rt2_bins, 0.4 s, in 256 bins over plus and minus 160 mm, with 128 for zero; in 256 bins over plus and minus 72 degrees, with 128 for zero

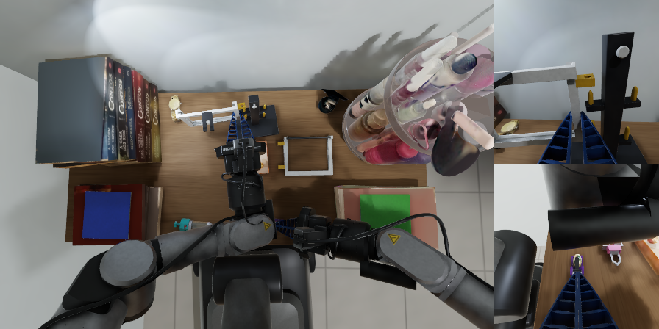R 198 -81 50, 9 84 -53, 99 -11 0, 0. L 484 4 121, 100 8 -5, 7 -99 -7, 11. Camera 319 -39 700, 7 4 -100, -5 -100 -5

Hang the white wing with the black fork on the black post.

0 128 128 128 128 128 128 255 128 128 123 128 128 128 255
